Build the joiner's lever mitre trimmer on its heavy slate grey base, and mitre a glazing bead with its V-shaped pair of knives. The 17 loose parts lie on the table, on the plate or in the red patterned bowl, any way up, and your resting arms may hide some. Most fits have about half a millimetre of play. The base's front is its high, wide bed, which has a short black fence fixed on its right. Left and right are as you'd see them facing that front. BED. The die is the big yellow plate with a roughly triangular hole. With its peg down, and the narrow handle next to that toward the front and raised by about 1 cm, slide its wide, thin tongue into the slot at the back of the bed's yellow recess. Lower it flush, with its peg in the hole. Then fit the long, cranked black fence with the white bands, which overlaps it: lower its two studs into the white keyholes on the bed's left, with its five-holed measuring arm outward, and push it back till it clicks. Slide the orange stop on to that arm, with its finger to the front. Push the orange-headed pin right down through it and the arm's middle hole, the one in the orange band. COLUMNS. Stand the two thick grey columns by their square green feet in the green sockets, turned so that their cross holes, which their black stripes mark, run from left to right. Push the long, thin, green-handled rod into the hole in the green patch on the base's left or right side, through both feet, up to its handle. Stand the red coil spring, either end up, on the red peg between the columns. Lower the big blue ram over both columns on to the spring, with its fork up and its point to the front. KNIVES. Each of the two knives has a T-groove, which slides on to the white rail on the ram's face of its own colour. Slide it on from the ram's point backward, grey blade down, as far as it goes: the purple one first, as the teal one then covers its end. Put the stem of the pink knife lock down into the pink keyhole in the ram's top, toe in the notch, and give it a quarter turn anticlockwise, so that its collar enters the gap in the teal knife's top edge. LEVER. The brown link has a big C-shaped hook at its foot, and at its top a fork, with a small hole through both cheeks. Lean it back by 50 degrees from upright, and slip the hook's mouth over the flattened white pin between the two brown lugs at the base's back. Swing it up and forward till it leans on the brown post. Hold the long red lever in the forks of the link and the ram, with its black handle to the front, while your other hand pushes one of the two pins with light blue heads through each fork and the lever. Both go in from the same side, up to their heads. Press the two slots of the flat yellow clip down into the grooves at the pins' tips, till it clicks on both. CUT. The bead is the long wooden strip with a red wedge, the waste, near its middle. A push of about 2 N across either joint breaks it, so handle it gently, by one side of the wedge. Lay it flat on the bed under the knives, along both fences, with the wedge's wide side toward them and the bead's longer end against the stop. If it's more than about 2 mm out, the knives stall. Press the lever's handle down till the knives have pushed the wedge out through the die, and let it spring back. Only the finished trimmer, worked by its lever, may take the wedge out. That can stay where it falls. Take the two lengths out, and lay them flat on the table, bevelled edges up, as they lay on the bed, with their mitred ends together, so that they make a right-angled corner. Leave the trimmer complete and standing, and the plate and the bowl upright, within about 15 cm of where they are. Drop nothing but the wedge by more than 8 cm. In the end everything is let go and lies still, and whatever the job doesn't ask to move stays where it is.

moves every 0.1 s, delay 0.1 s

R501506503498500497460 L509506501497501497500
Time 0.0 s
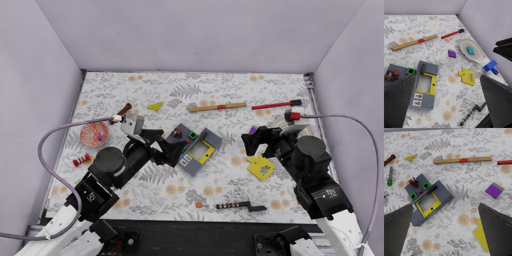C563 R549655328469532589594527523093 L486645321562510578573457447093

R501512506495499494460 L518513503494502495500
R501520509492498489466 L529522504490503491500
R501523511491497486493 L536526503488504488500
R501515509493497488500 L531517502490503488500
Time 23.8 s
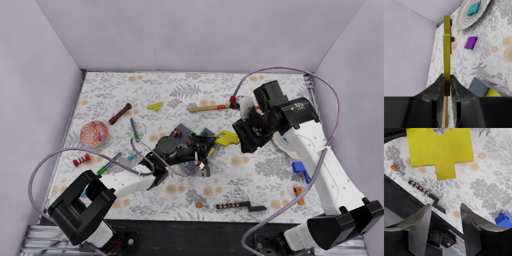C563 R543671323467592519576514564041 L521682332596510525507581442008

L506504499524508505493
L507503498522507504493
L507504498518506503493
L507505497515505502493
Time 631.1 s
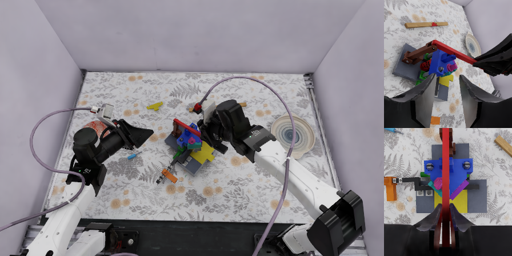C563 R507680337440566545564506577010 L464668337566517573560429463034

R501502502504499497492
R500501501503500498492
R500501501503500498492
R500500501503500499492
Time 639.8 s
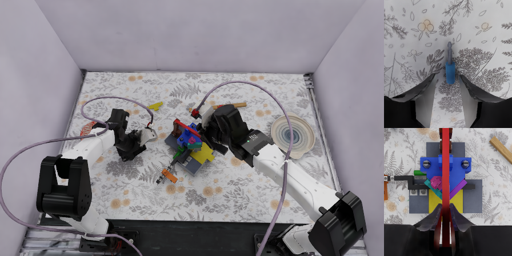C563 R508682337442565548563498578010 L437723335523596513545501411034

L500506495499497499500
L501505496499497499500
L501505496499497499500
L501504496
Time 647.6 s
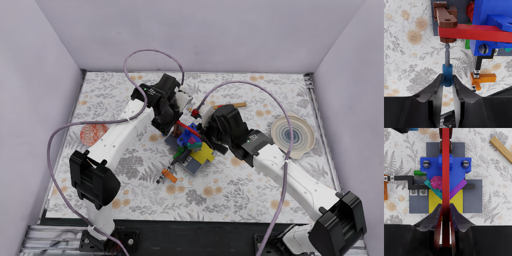C563 R508682337442565548563498578010 L476689344516597519578500437012

L502502502
L502501502
L501500502
L502499503
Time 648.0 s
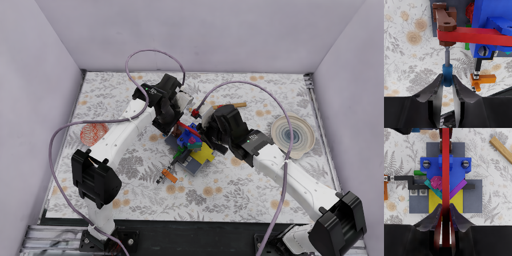C563 R508682337442565548563498578010 L476689344516597519578499437012

L502499503
L502499503
hold
hold
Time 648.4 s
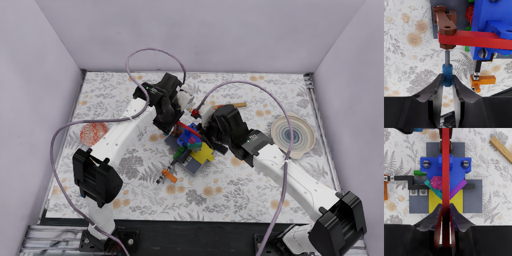C563 R508682337442565548563498578010 L477689345516597519578500437012

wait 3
L501500502
L503500504
L504500505
L504500505
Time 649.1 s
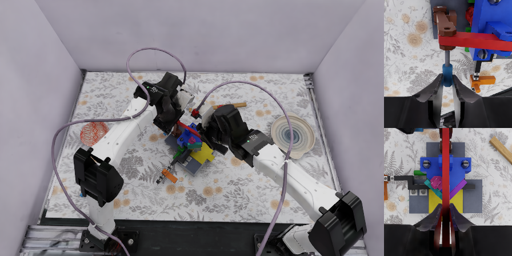C563 R508682337442565548563498578010 L478689346516597519578500437012

L504500504
L504500504
L505500504
L504500504
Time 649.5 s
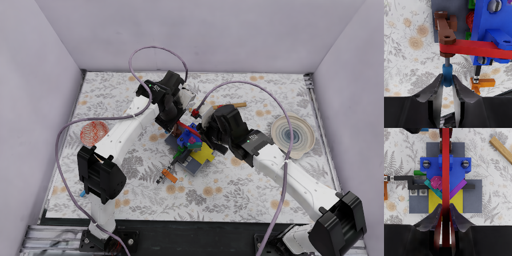C563 R508682337442565549563498578010 L479689347515597519578500437012

L504499503
L504500504
L506500505
L506500505
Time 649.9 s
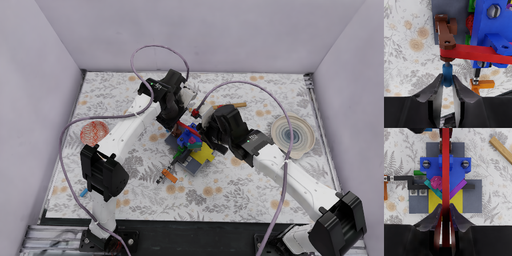C563 R508682337442565549563498578010 L480689349515597519578500437012

L506500505
L506500506
L507500508
L508500509503500497490
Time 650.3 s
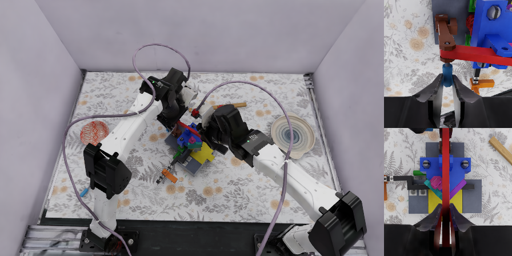C563 R508682337442565549563498578010 L480689349514598517578500437012

L509500510504501497490
L510499512505501496490
L511499513506501496490
L512499514506501495490
L512499514506501495490
L512499514506501495490
L512499514506501495490
L512499514506501495490
L512499514506501495490
L511499514506501495490
L511499514506501495490
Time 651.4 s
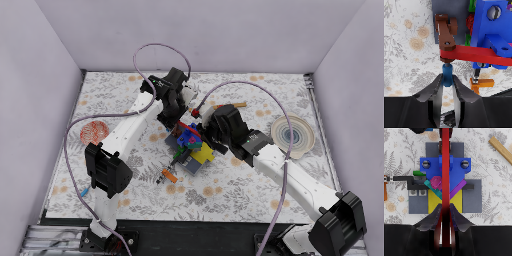C563 R508682337442565549563498577010 L480689349513598517578500437012

L510499513506501496490
L507498508504500497490
L500500500500500500490
hold
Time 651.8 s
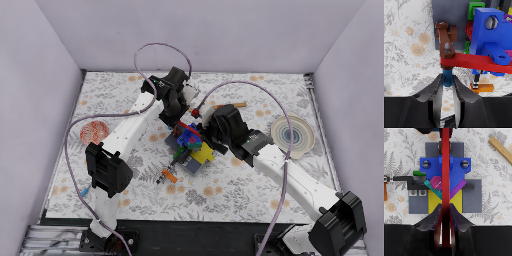C563 R508682337442565549563498577010 L481689351515597520578500437012

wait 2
L499499499500500500517
L499498498500500500517
L499498498500500500516
L493500490496500502500
L490501486495499503500
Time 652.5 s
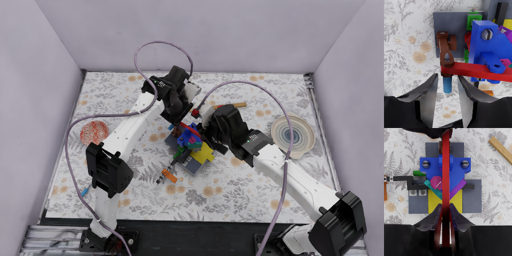C563 R508682337442565549563498577010 L484689354518595524577501437028

L490501486495499503500
L490501487495499503500
L490500487495499503500
L491498488496499503500
L491498489496500503500
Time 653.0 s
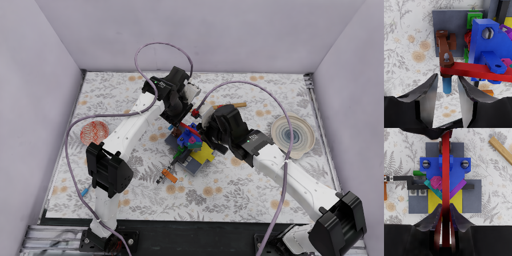C563 R508682337442565549563498578010 L483689353518596523577501437028

L492497491497500502500
L494496495
L497495497
L499495499
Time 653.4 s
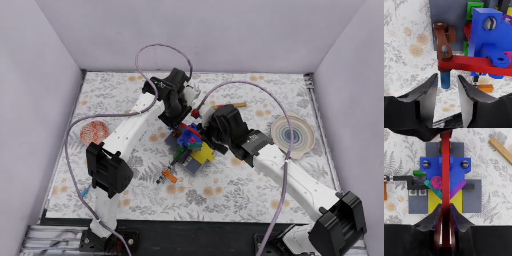C563 R508682337442565549563498578010 L482690350515597519577500437028

L500496501
L500498502
hold
L500501502
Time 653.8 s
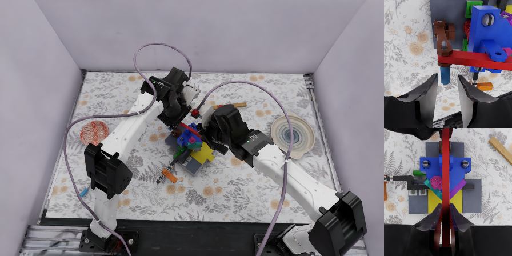C563 R508682337442565549563498578010 L482689350516597519577500437028

L500501502
L501501502
L501501502
L501501502
L500501502
L500501502
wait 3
L499496500500500500506
L499491499500500500506
L498486497500500500505
L496483495
L495484493
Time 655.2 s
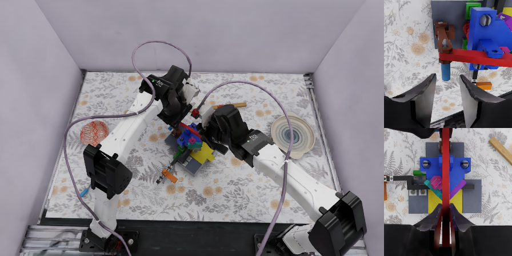C563 R508682337442565549563498578010 L482685350517596521577500437034

L493484492497500501500
L492486493497500502500
L490492493496500502500
L486501494495499503500
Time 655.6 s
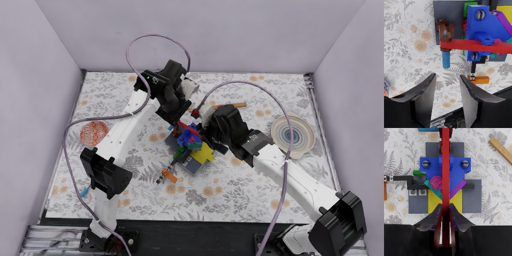C563 R508682337442565549563498578010 L481678350518595524577501436034

L481506497494499503500
L475508500495498502500
L471509502496498502500
L466510501496499502500
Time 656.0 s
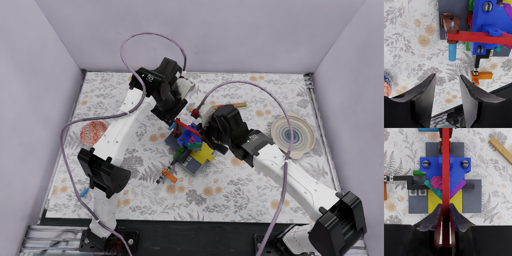C563 R508682337442565549563498578010 L477678350516596522578501437034

L464505502
L460499502500499499500
L457497502
L468497500
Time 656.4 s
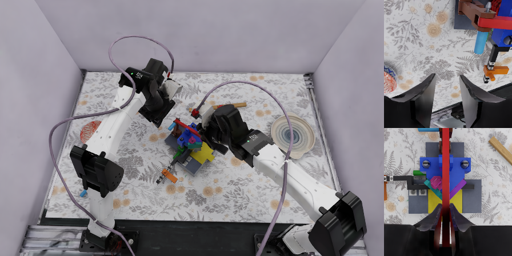C563 R508682337442565549563498578010 L465682351512598518579501439034

L468501498501500499500
L468503497
L469504496
L462504495501499498500
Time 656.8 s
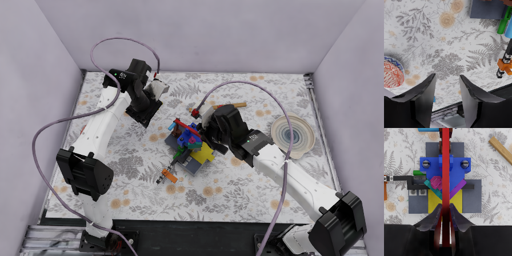C563 R508682337442565549563498578010 L454683351512598517580501440034

L461504494
L460506491501500498500
L459506489
L460507488501500498500
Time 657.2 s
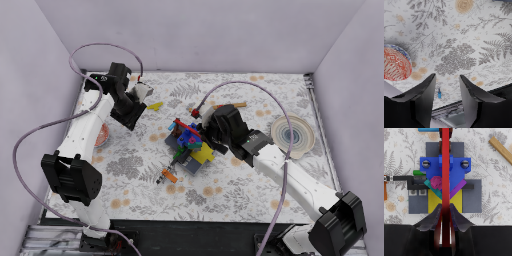C563 R508682337442565549563498578010 L441685349511598517582501443034

L461509486
L462509483501500498500
L463511481
L464511480501500498500
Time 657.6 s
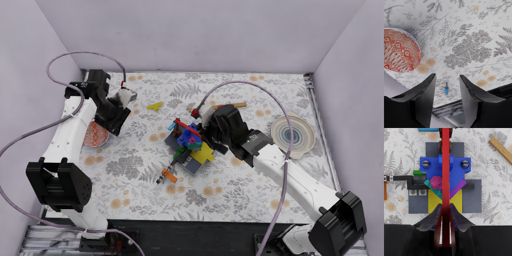C563 R508682337442565549563498578010 L427688344510598517583501445034

L466512478
L468513477502500498500
L469514474
L471515473502500497500
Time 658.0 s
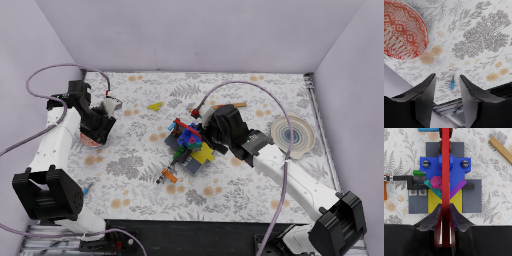C563 R508682337442565549563498578010 L415692337510598517585500447034

L472515472502500497500
L474517471502501497500
L477518469502501497500
L480519468502501497500
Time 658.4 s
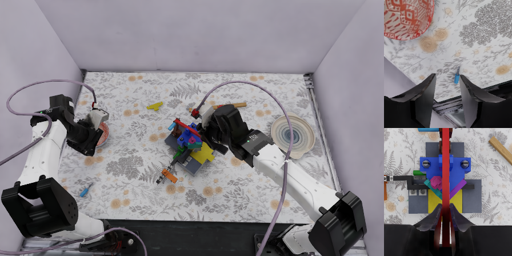C563 R508682337442565549563498578010 L405696328510598518586500449034

L482519467502501498500
L484520466502501498500
L486521465503500497500
L489520468503500497500
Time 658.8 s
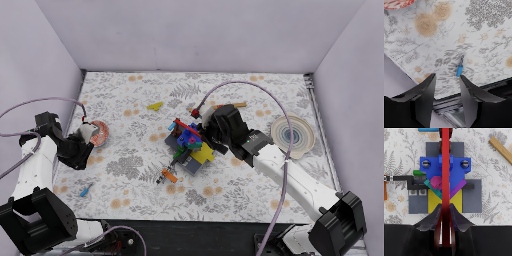C563 R508682337442565549563498578010 L397702317510598518587500451034

L492521468503500497500
L495520471503501497500
L499516478502502497500
L501514481502502497500
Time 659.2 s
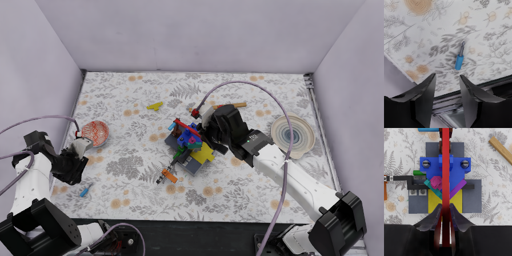C563 R508682337442565549563498578010 L393707306510597520588500453034

L502513485502502497500
L503514484502501497500
L504513485502500497500
L505511488502500497500
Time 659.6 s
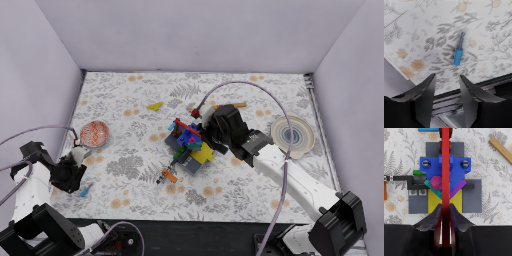C563 R508682337442565549563498578010 L392710301510597521588501453034

L506510490501500496500
L505508492501500496500
L506509492501500496500
L507509490501500496500
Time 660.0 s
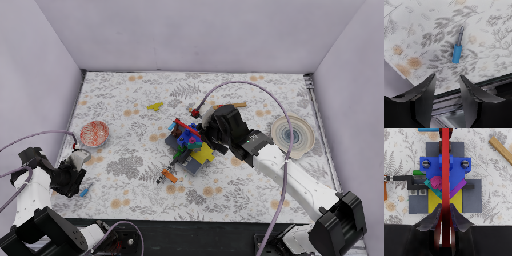C563 R508682337442565549563498578010 L391712299509597522588502453034

L508510489501500496500
L507508492501500496500
L507506495500500496500
L507505498500500496500
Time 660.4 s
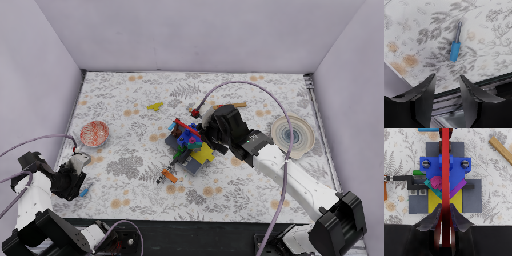C563 R508682337442565549563498578010 L391713296509597523588503453034

L507505498500500495500
L507505498500500495500
L507505498500500495500
L507505497500500496500
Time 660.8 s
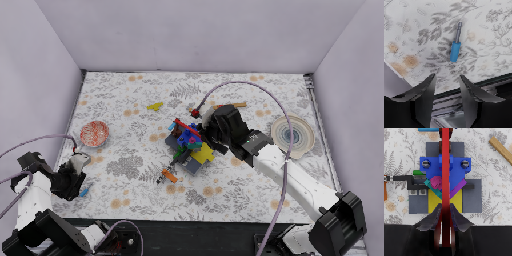C563 R508682337442565549563498578010 L391713296509597524588503453034

L506505497499500496500
L505504497
L502502499
hold
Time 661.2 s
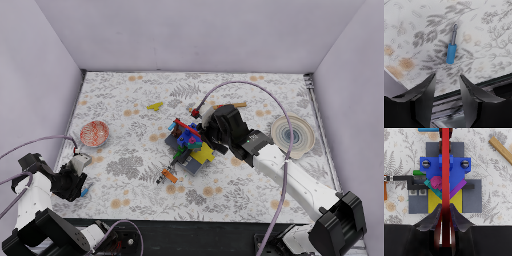C563 R508682337442565549563498578010 L392714296512596524588500453034

hold
hold
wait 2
L501500499500504501500
L502501498501508500500
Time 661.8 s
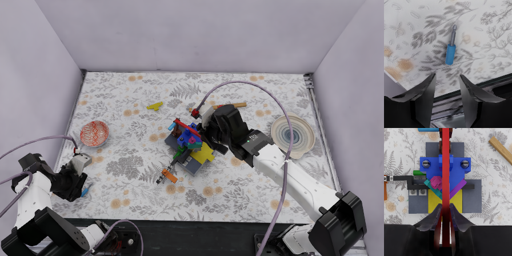C563 R508682337442565549563498578010 L393715296513596523588500453034

L503502497501511500500
L504503497501513500500
L505506498500510500500
L506509500500507500500
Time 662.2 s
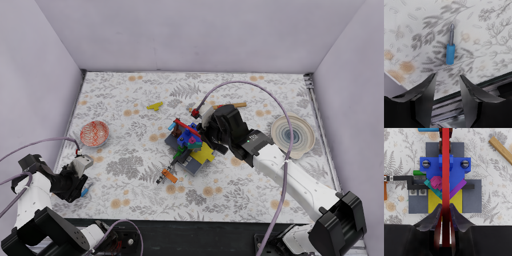C563 R508682337442565549563498578010 L393715296514596523584501446034

L505512501500504500500
L505514504
L503514506
L502513508
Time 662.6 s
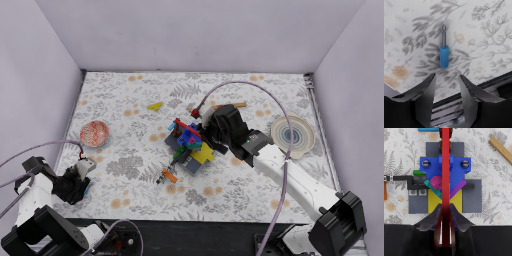C563 R508682337442565549563498578010 L394718294516596521582498443034

L501509507
L501509507
L501508507
L502509506
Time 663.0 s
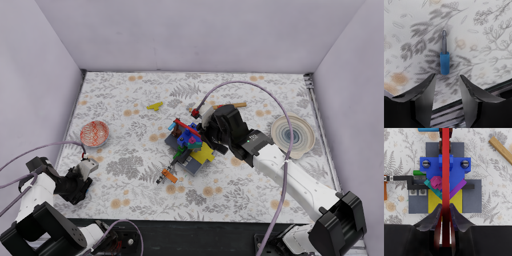C563 R508682337442565549563498578010 L394721295516596521581499442034

L502509506
L502508505
L502507505
L502505505
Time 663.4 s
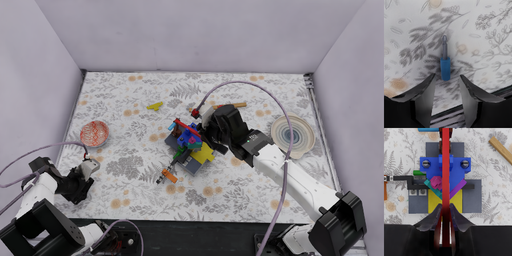C563 R508682337442565549563498578010 L394723296516596521581499441034

L502503504
L502502504
L503502503
L503502502
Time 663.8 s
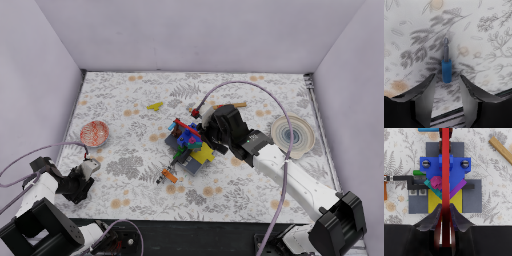C563 R508682337442565549563498578010 L394724297516596522581500441034

L503502502
hold
hold
hold
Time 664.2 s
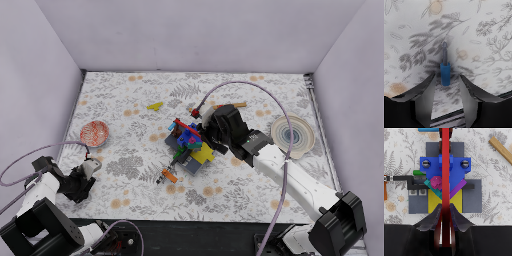C563 R508682337442565549563498578010 L395724297516596522581500442034

hold
hold
hold
L500500499500500500466
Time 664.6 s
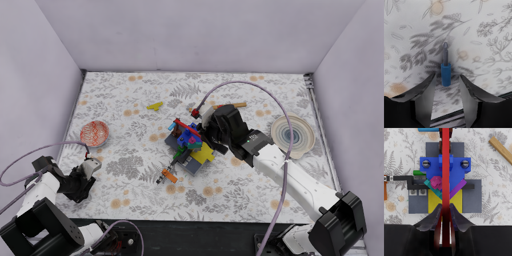C563 R508682337442565549563498578010 L395725297516596522582500442034

L500500499500500500466
L500500499500501500477
L499499500500501500488
L499499500500500500488
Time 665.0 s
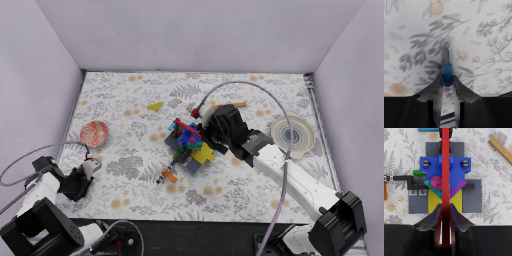C563 R508682337442565549563498578010 L395725297516596522582500442012

L499499500500500500488
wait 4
L499495500
L500490500
L500482500
L500475501
L499472504500500501490
L500473504499500500490
